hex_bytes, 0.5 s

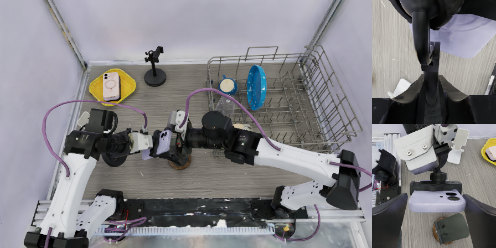R -74 678 325, -96 24 16, 15 -9 99, 81. L -201 772 350, 49 81 32, 14 29 -95, 17. Camera 968, -1 87 50, 100 1 0

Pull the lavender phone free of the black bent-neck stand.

7DC8128498127F680B8618057F9801800800800FFF
